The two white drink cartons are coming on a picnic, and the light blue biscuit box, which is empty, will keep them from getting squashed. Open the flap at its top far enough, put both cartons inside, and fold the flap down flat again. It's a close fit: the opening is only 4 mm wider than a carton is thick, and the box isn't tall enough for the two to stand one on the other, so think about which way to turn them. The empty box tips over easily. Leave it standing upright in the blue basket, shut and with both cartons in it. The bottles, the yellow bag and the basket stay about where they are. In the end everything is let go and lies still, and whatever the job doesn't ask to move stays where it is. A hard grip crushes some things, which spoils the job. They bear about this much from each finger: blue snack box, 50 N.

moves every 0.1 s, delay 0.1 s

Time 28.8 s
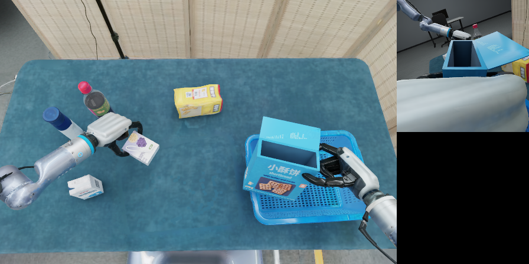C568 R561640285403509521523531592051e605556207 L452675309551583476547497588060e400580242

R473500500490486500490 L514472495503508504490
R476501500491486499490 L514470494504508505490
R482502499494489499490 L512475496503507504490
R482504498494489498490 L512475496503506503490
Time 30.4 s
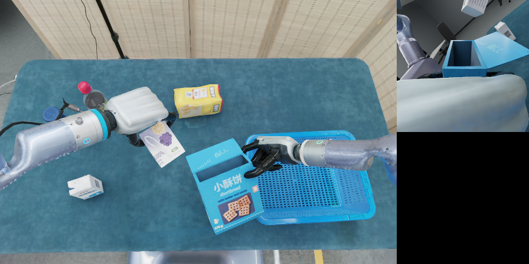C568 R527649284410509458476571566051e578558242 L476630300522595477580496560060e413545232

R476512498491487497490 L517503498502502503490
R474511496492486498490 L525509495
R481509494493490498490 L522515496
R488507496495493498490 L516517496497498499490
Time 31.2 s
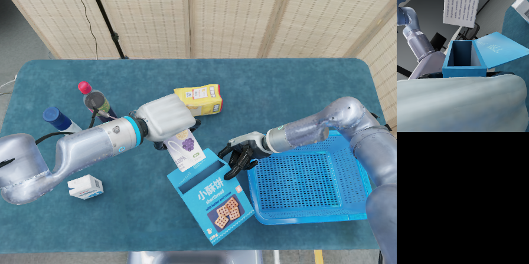C568 R515655283421506439468581549051e564570253 L488635299517596479583497556060e413550237

R496500500 L506508498
R497500499499499500490 L506506498
R498500499 L505504498
L505504499
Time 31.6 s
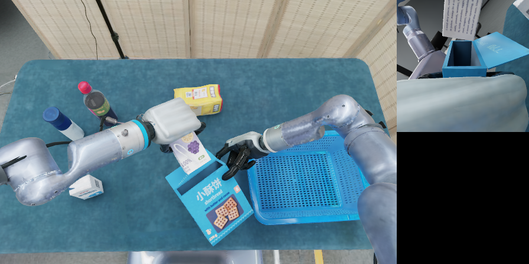C568 R514655283422506437467581548051e563572253 L491637298518596478582498557060e416550239

L505505499
L505505498
L502504499
L501502499
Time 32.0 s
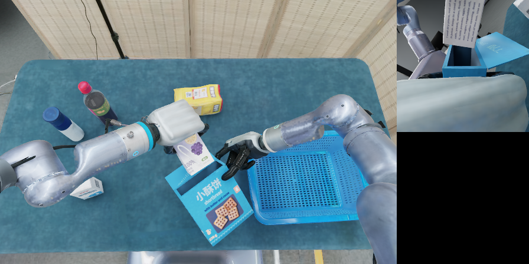C568 R514655283422506437467581548051e563572253 L493639298518596478582498557060e419550240

hold
hold
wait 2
L500503499501499500490
L501504497
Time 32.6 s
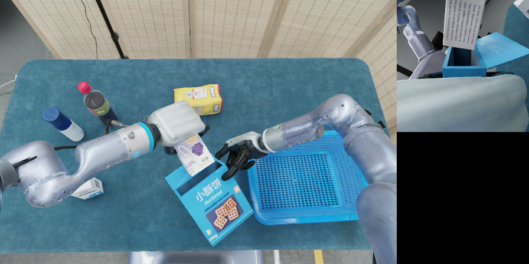C568 R514655283422506437467582548051e563572253 L493639298518596479582497557060e420549240

L503505494500497499490
L504505494502497499490
L504506494
L503505495500498500490
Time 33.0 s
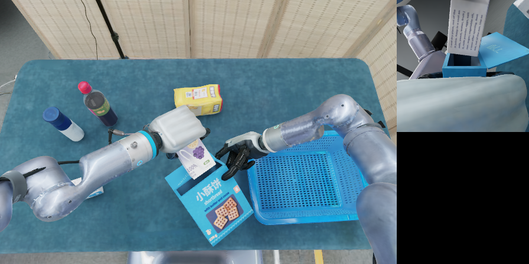C568 R514655283422506437467582548051e563572253 L494641296519596481580496559060e425547240

L502505497
L502505497
L502505497501500500490
L502505497
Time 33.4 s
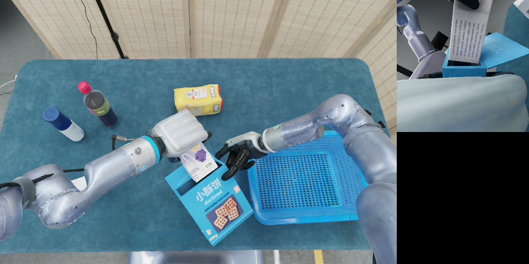C568 R514655283422506437467582548051e563572253 L495643295519596482579495561060e428547241

L503504494502500502490
L503503493504500504490
L505504490505500505490
L506504490505499505490
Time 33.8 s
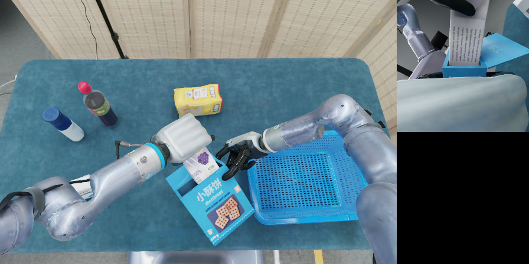C568 R514656283422506437468582548051e563572253 L496644293516598488580495560060e434546241

L507505488504499504490
L507506488503500503490
L507508488502500502490
L506507491
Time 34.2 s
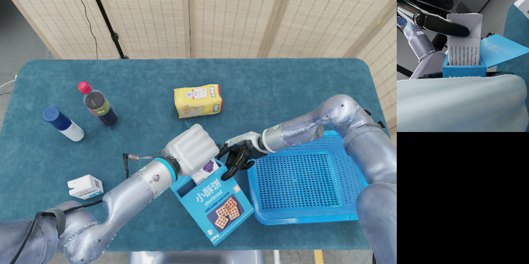C568 R514655283422505437467582548051e563572253 L499645288511599494580495560060e443545241

L505506492501500501490
L503503496
L502503496
L502504497
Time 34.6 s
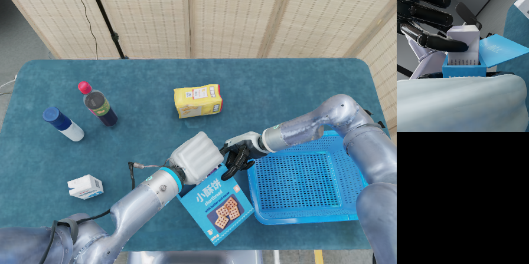C568 R514655283422505437467581548051e563572253 L501647286510599495580495560060e448546242

L504505495
L503504495
L502503496
L502502497
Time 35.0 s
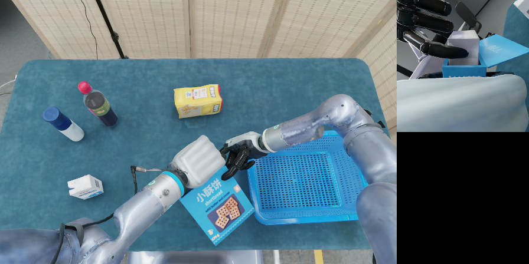C568 R514655283422506437467582548051e563572253 L502649284510599495580495560060e450547243

L502501498
hold
hold
hold
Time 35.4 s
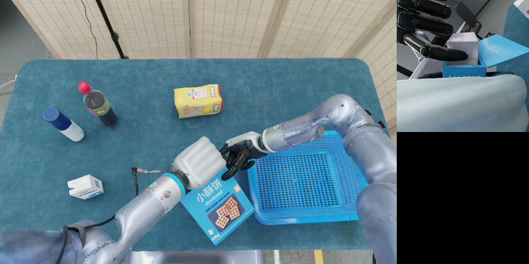C568 R514655283422506437467582548051e563572253 L503649284510599495580495560060e450547243

L500500500500500501532
L500500500500500501532
L500500500500500500520
L499501500500500500506
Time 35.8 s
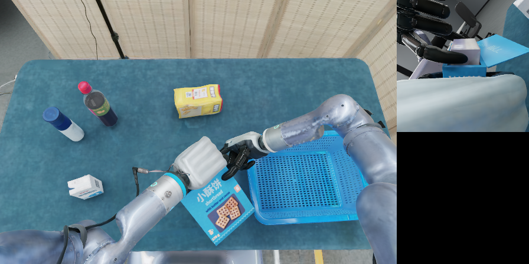C568 R514655283422506437467582548051e563572253 L503649284509599495580495560078e451547243

hold
hold
hold
L495496502
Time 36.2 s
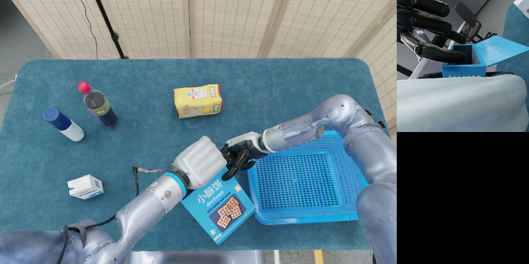C568 R514655283422506437467582548051e563572253 L503649284510599496580495560079e450547242

L491490506
L485485511501498501500
L481484513501497502500
R500498500501501501490 L476491514501494504493
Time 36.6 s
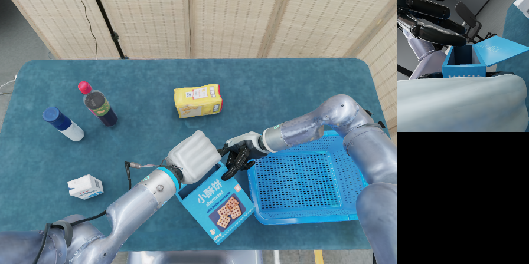C568 R514655283422506437467582548051e563571253 L499645286508600496579496561079e447544240

R501496500503503503490 L473497515501491505493
R502494501505505504490 L471505515502488507500
R502493502506506504490 L470509515503486508500
R501495502504505503490 L481507508501491505500
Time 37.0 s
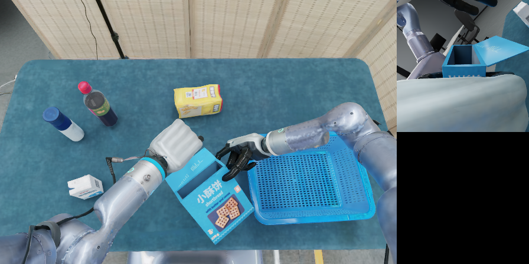C568 R514654283420505441466578553051e566568251 L487645293500600498569501572078e447541238

R501495502504505504490 L480507506501491506500
R502494502506506505490 L473509508502488508500
R502494502504505503490 L478507506502490506500
R502494503505505503490 L478506507502490505500
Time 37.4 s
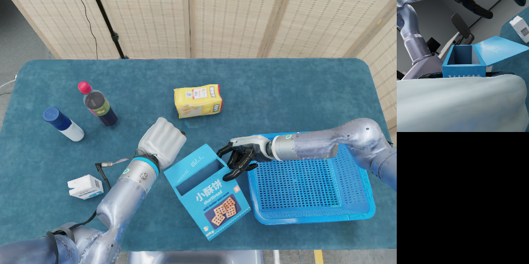C568 R515651283416504447465572560051e572564247 L477649295491600499557506582078e456543237

R502493501506506505490 L472508509502488507500
R502495501504506504490 L478506507502490506500
R503494502505506503490 L479506507502490506500
R503492501507507505490 L473509509503488508500
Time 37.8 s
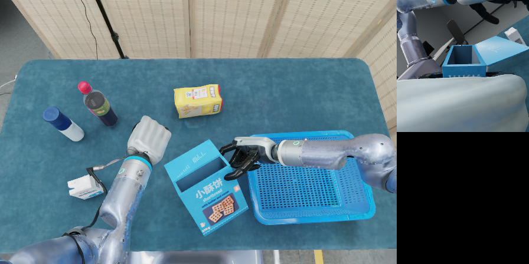C568 R515649283412503453466565568051e578561244 L467652298483598499543509590078e463546238

R504494502504506504490 L479507506502491506500
R508494502505507503490 L480508502502490506500
R510491500510509503490 L473510500502486508500
R515488500510513504490 L470514493502484510500
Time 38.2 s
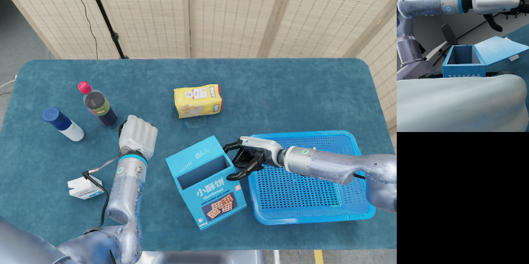C568 R517646283409504460468555577051e587561237 L456656299473596498527510596078e471552238

R518487502511514505490 L472513488503485509500
R513493502506509503490 L484508491502491505500
R513493501505510504490 L483508491502491506500
R514489498511510503490 L477510488502488508500
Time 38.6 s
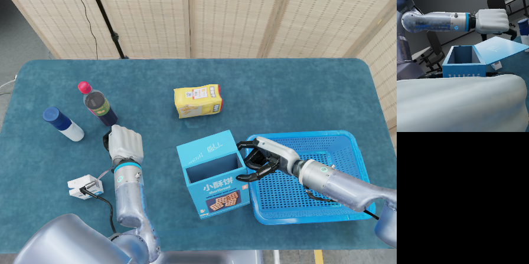C568 R523642284404505473478542588051e601565224 L446661295463593494507509599078e480561238

R512492499505510505490 L483509489501491505500
R514492500504511505490 L483509490502490505500
R516491498510511503490 L476511487503487508500
R514490499505511506490e508573445 L482510489501490505500
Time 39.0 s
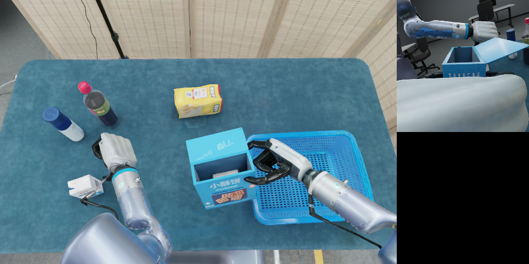C568 R527639283401504485487530595051e612582207 L438665291455589490491507599078e484569238

R525495503507510501490 L483512491501491505500
R530496499509511500490 L478517489502488507500
R522497499507509500490e494520467 L483515489501491505500
R523498499505508500490 L489512494502494503500
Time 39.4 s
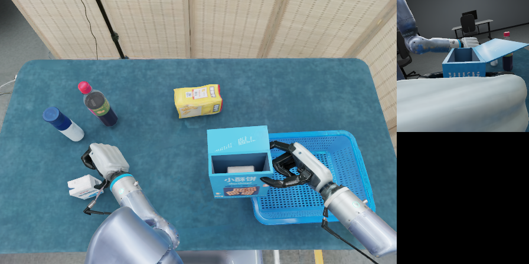C568 R538637283400502501502520598051e614601187 L430670286450585484476504597078e485579241

R529499498506508499490 L489513496502494504500
R534500499506510499490 L487516493501493504500
R534500499505510500490 L491511495501495502500
R535500500506510500490 L494508497500497501500
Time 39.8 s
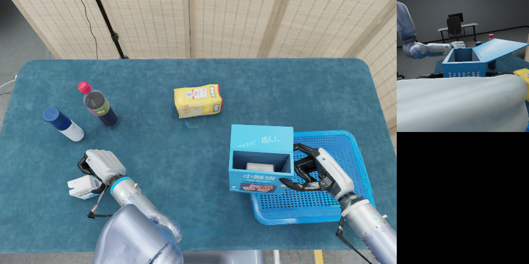C568 R550637283401502514514513598051e611603176 L425676284447583481468501595078e484588242

R535501499506510499490 L496506499500498502500
R520500499503506500490 L497504499
R520502499503506500490
R528503499505508499490
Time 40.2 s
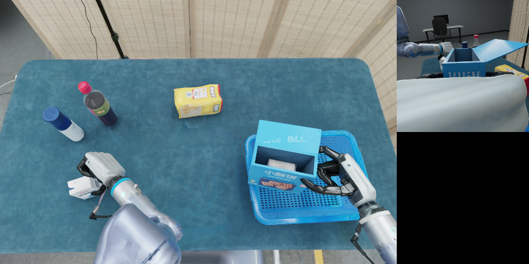C568 R562638283403502526526508596051e608604168 L424678283446582480465501594078e483591243

R533507499505509499490
R527512499504509500490
R523517499503508500490 Le495499504
R520519499502507500490e493512496 Le495499505
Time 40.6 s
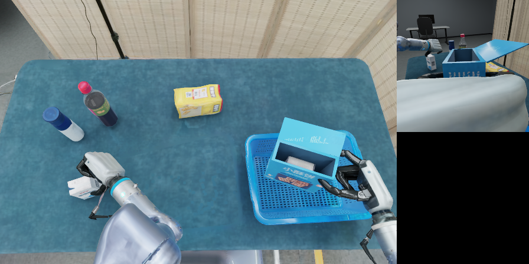C568 R575642283408501538538503592051e605608164 L424678283446582480465500594078e483591243

R513516500502505500490
R507513500502504502490
R504512500
R502509500501501500490
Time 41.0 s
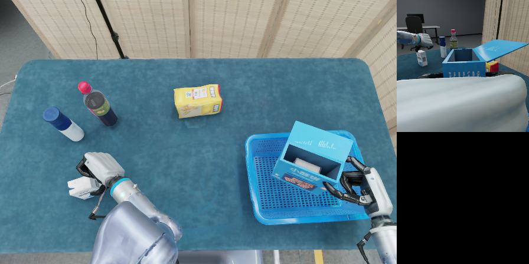C568 R581650282411501545545501589051e603612163 L424678283446582480465500594078e482591244

R501506501
R500504501501501500490
R500504500
R500504500501501500490
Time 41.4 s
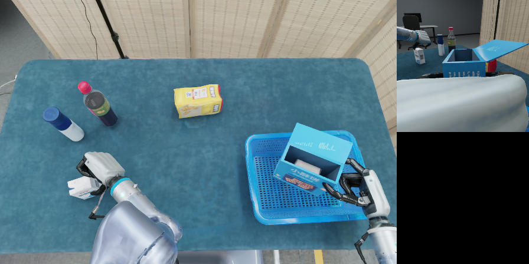C568 R582653282412501547547501588051e602614163 L424678283446582480465500594078e482591244

R501506500
R500505500501501500490
R499502500
R497498501 Le496499503
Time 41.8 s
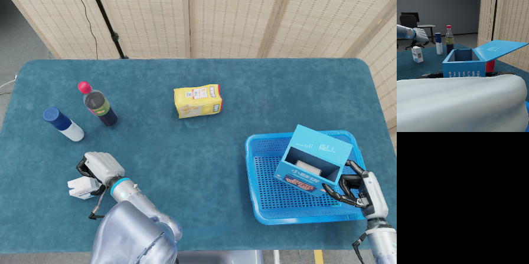C568 R583656282412501548548501588051e601616163 L424678283446582480465500594078e482591244

R498498501 Le496499503
R498498500
R498498500
R498498500
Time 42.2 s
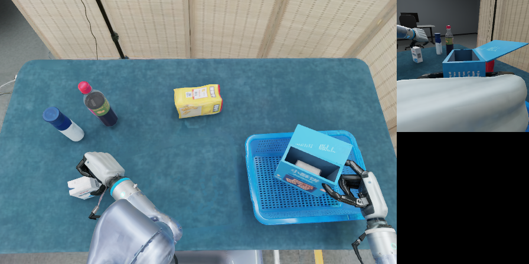C568 R583656282412501548548501588051e601616163 L424678283446582480465500594078e481591244

R498498500
R498499500
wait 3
R498505501 L498504499
R495511503499500501490 L495509498
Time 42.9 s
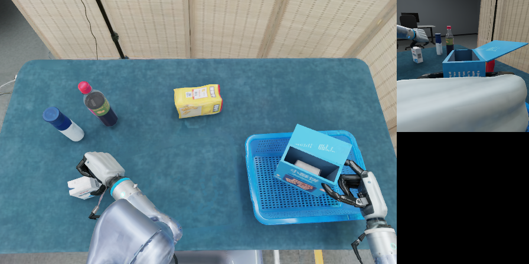C568 R583656282412501548548500588051e601617163 L424678283446582480465500594078e481592244

R493518504 L492515497
R491521504498500501490 L490518497
R492521504497500500490 L491518496
R493520504 L492516496e488515505
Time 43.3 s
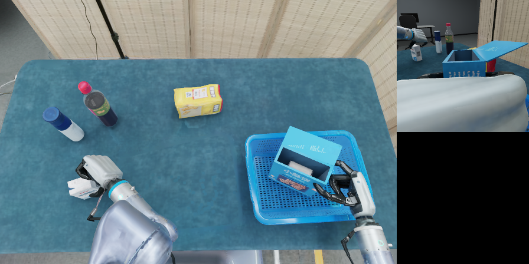C568 R580663284412501548548502588051e599621165 L421684282446582480465500594078e479597245

R497518502498500499490 L494511498e488511506
R499515500 L495507498
R502511499499500498490 L498504499500499500460
R503510498 L499502499500499500460
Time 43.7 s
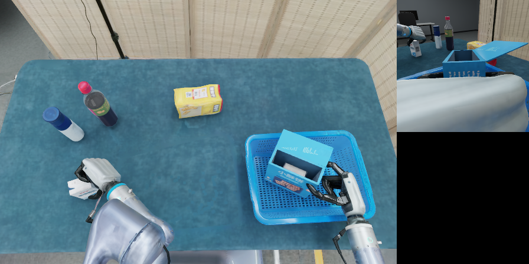C568 R579669284413503548548504587051e598624167 L419688281446582480465500594065e476601246

R505510497498500498490 L500500499500500500460
R506511496497500497490 L500500499500500500467
R506512495497499496490 L500500499500500500468e494500504
R507513494497499496490 L500500499500500500468e493501504
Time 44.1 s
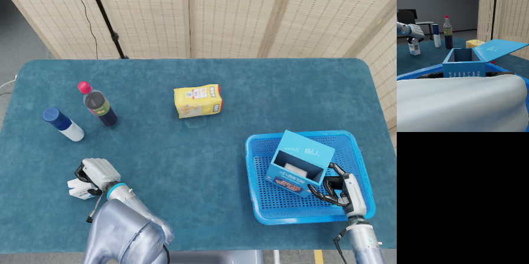C568 R581670284413504549549503587051e598624167 L419688281446582480465500594037e476601246

R505513495497499497490 L499500500500500500468
R503512495497499498490
R502511496497499498490 L503488501500501497490
R501510496497499498490 L506476503499502494490
